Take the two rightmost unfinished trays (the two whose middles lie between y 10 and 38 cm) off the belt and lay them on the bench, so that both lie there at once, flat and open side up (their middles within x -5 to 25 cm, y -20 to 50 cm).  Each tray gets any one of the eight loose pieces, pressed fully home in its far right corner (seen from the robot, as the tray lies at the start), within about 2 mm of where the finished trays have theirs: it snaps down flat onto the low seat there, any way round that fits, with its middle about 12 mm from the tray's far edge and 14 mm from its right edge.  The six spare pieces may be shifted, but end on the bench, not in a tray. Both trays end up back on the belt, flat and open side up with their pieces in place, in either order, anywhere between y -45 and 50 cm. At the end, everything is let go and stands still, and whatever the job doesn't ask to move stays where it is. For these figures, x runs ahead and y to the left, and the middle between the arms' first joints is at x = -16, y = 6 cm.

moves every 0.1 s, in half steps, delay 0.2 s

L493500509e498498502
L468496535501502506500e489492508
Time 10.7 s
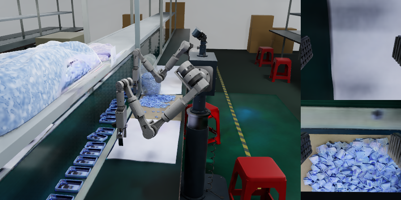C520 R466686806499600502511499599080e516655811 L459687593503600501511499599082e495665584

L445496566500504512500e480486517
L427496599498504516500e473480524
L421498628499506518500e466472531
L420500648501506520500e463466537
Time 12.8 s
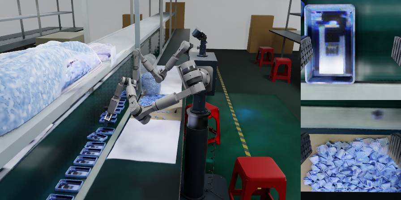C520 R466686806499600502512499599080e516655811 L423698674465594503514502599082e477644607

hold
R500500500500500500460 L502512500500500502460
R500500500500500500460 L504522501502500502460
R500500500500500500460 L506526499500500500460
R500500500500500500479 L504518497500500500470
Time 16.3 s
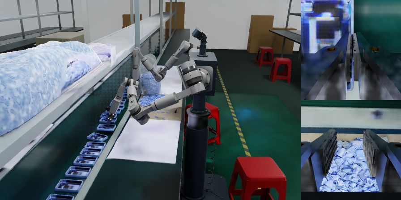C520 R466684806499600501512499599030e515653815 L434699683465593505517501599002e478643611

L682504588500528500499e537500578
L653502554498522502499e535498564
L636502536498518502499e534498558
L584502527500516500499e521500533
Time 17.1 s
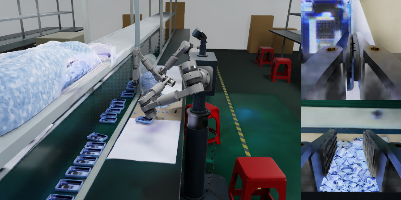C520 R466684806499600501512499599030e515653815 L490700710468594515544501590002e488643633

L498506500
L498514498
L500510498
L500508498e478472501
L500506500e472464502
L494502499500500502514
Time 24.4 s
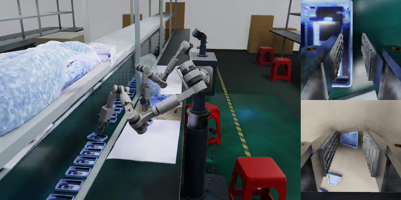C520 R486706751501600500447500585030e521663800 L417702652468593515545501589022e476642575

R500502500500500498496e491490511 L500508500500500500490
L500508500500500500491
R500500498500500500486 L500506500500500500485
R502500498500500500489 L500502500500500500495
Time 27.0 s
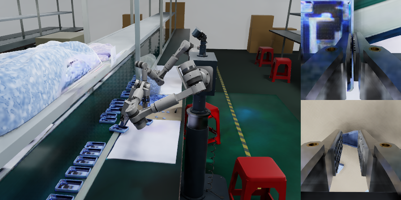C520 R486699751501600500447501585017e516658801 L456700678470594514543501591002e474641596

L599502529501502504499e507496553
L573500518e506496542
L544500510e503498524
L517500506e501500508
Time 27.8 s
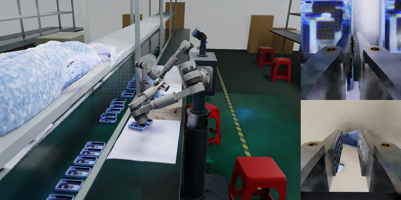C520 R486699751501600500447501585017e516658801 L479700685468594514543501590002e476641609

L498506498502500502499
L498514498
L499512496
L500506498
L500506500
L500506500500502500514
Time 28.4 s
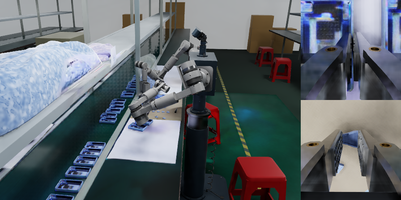C520 R486699751501600500447501585017e516658801 L479702685467593515543501590002e476641608

L500502500500502500512
L500500498500500500518e508510499
L500498500500500500511e508512501
L502488502500500498520
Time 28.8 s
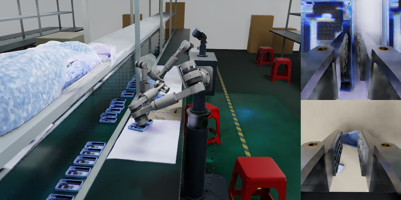C520 R486699751501600500447501585017e516658801 L478703685467593515544501590014e476642608

L502476502500500500515
L500470502500500500510
L502470502
L500476502
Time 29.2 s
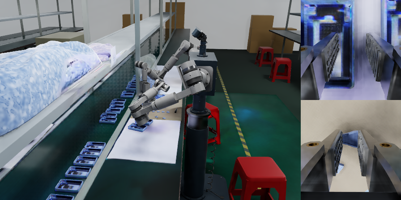C520 R486699751501600500447501585017e516658801 L479699685467593515544501590032e476641609

L498488502
hold
hold
hold
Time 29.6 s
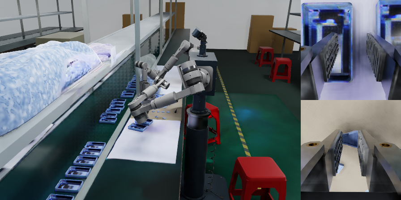C520 R486699751501600500447501585017e516658801 L479696685468593515544501590032e475640610

hold
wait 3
L490500487e502508484
L465498454502500498500e504524439
L435498408503500494500e510540384
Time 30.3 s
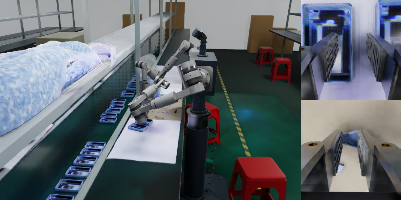C520 R486699751501600500447501585017e516658801 L478696685468593515544501590032e476642605

L413498367e523544347
L410496345500494500500e537538341
L427496351497494505500e540524363
L455498395e530512411
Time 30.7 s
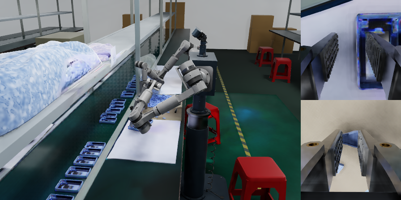C520 R486699751501600500447501585017e516658801 L462695661469594517545499589032e479648584

L482500456e515504464
L497500490
hold
hold
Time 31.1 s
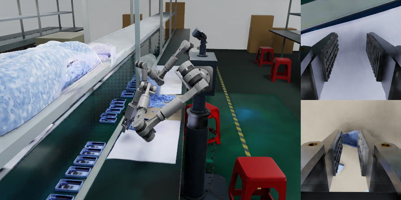C520 R486699751501600500447501585017e515657801 L456694647468594514543501590032e484650570

hold
R497500492e495498495
R490498469498492498500e486490484
R482496440495484497500e473480467
R474496413493478495500e463470451
R469494393493472495500e455460440
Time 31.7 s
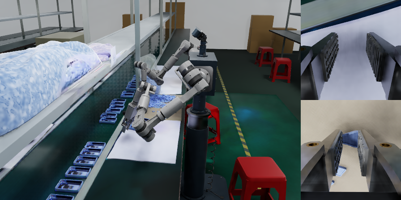C520 R484698745502600499443502582017e512655797 L456694647468594514543501590032e484650570

R469494381494470497500e452450430
R473494377496468499500e453442424
R475496380498468498500e456434419
R476498388500470500500e462430416
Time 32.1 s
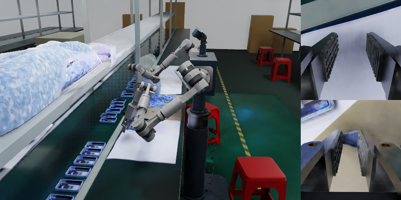C520 R477698721506600495427508567017e503645783 L456694647468594514543501590032e484650570

R476498400505474503500e469428420
R476498414505476507500e477430422
R474500431505480507500e485438433
R475500451505484507500e490446445
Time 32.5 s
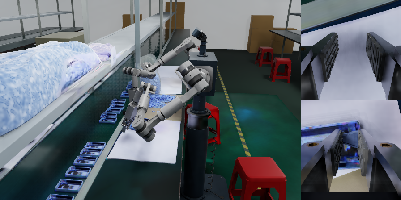C520 R472698699505600497414506551017e497632768 L456694647468594514543501590032e484650570

R481498464505488505500e494458458
R487498482505494503500e498476474
R495500493e501492490
hold
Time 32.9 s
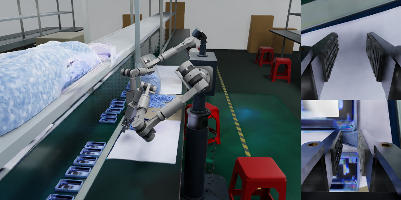C520 R468698691501600500410501544017e495624759 L456694647468594514543501590032e484650570

hold
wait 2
R499502494e501500496
R498508484e504498485
R498510482e506498483
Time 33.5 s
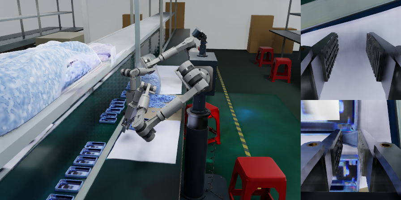C520 R468699691501600501410501544017e495623757 L456694647468594514543501590032e484650570

R499504490e503500492
hold
hold
hold
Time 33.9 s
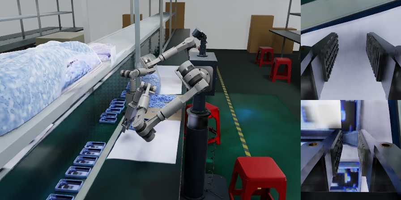C520 R468700689501600501410501544017e496622755 L456694647468594514543501590032e484650570

hold
R502506498
R505510495
R503506494
R499502494
R498500498498500500505e495488505
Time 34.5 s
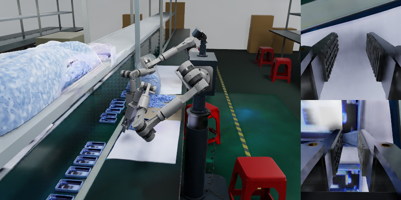C520 R468701688501600501410501544017e496622754 L456694647468594514543501590032e484650570

R500500500498498500505e493488509
R500498502500500502511
R500494500500500500509
R497490496
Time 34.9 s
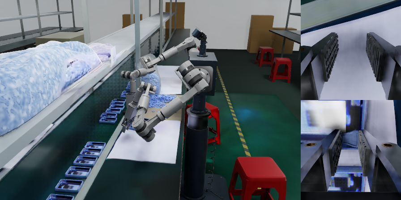C520 R468701687501600500410501543021e496621754 L456694647468594514543501590032e484650570

R497488492500500500495
R497494494500500502480
R500500498500500500481
R500506500500500500486e494486503
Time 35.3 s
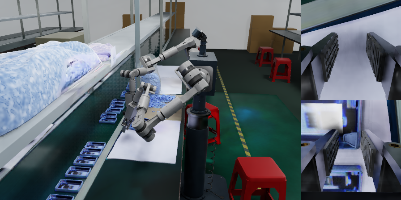C520 R467699686501600500410501543014e495620754 L456694647468594514543501590032e484650570

R500512502e495488505
R499516504
R500516502
R500510500
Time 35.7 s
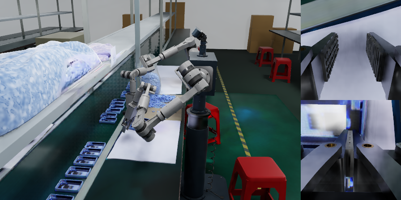C520 R468701686501600500410501543000e495619754 L456694647468594514543501590032e484650570

R500510500
R500510502
R500494502
R500478500
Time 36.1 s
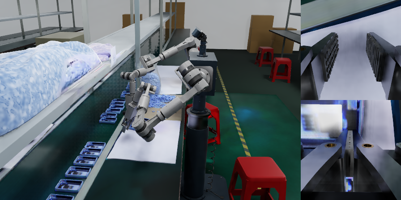C520 R467703686501600500410501543000e495619754 L456694647468594514543501590032e484650570

R498482498e492476501
R498482498500500500532e490474501
R496476503500502502532
R498484502500502502528
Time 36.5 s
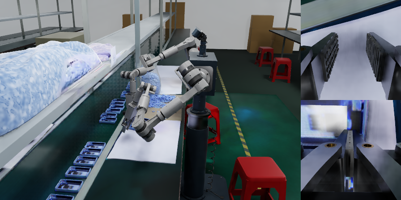C520 R468700686501600500409501542003e495617754 L456694647468594514543501590032e484650570

R500494500500500500510
hold
hold
hold
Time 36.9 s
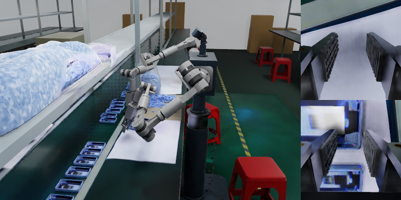C520 R467698686501600500410500543030e494615754 L456694647468594514543501590032e484650570

hold
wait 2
R502500502e499502504
R509500509500504500500e498508514
R517500518498508500500e494514529
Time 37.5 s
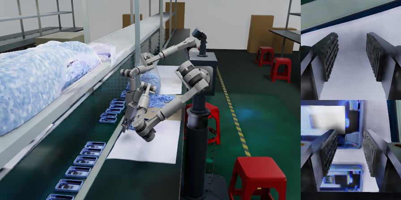C520 R467698686501600500410501543030e494616755 L456694647468594514543501590032e484650570

R526502527498512500500e492522544
R535502537498514500500e493528551
R547502548498516498500e494532561
R557506559500518498500e497534569
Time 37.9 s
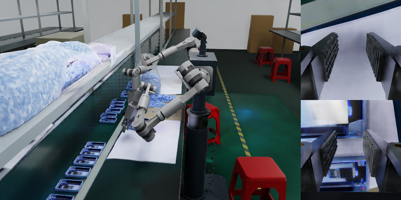C520 R473697691500600499414501551030e493619763 L456694647468594514543501590032e484650570

R564508566500518500500e500534571
R571506573500518500500e504534574
R574506581502518500500e508534576
R576508580502516500500e512530571
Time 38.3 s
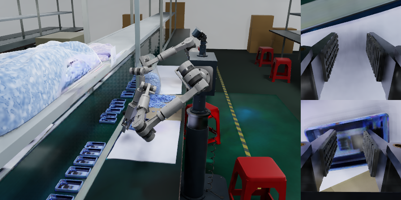C520 R486698704501600498422502563030e493626777 L456694647468594514543501590032e484650570

R573506577502514500500e513528567
R566504572502512500500e514524559
R557504561500510500500e513518551
R545504548500508500500e511512539
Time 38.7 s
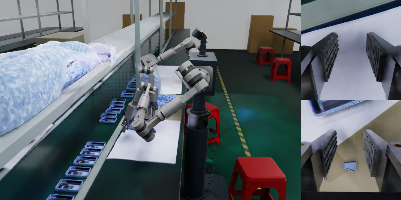C520 R501699719501600500430501571030e495631790 L456694647468594514543501590032e484650570

R526502529e507508521
R510500511e503502506
hold
hold
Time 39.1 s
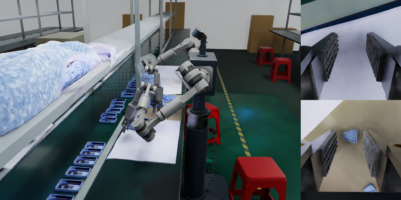C520 R508699726501600500432501573030e497633796 L456694647468594514543501590032e484650570

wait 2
L509502521e495500519
L532508570501500496500e483500565
L559512623e474494617
L581510648e474486651
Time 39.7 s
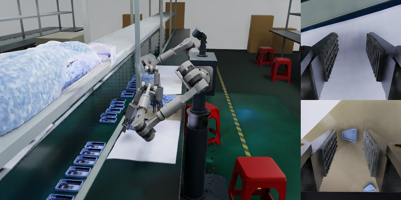C520 R508699726501600500432501573030e497633796 L459695653469594514542500591032e482650578

L589506645e485478656
L579500618499504504500e495474636
L553498573499504506500e500478589
L522498529e501490538
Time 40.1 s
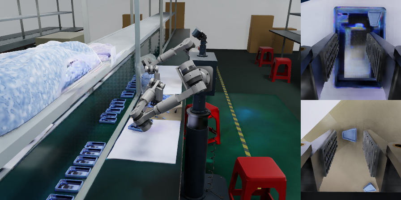C520 R508699726501600500432501574030e497633796 L476697682469594515543499590032e479647601

L503500506
hold
hold
hold
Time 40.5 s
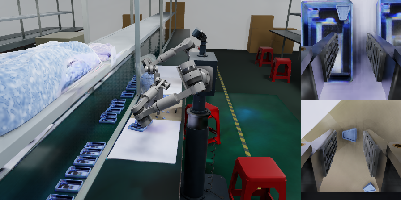C520 R508699726501600500432501574030e497634796 L479697685467593515544501590032e479645610

hold
R502514500e504508499
R504538499e512520502
R506544499e513522504
R504524501e506512501
R502506502
hold
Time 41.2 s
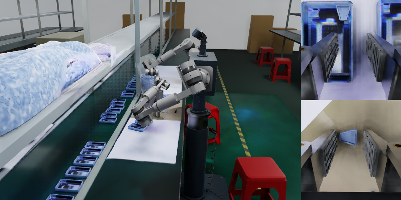C520 R508706727501600500433500574030e498636797 L479697685467593515544501590032e479645610

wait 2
L500512498500500500492
R500502500 L497522496498500500492
L497518496498500498493
L500516498
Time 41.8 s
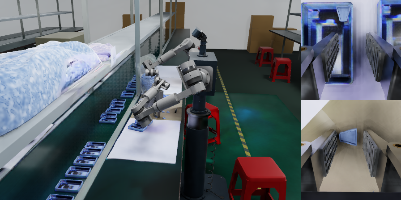C520 R508706727501600500433500574030e499637797 L478699685467593515544501590023e479646609

L500518498
Re492484499 L502512498
R500500500502500500496e490482499 L500508498500500500487
R496500501 L500510500500500500487
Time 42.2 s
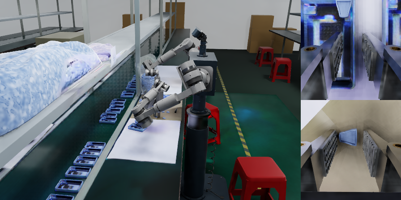C520 R509706726501600500432501573030e498636797 L478702684468594514544501590022e480647608

R500502498500500500486 L500508500500500500481
R502500500500500498489 L500502500500500500495
R500500500500500498494
hold
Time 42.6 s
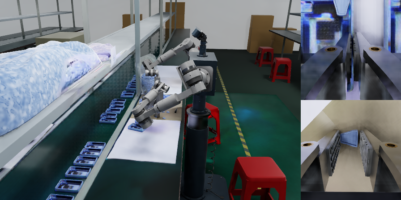C520 R509706726501600500432501574017e498635797 L478703685468594515544501590002e480647608

R498494500
R498488500e488476500
R500486500e486474500
R498488500
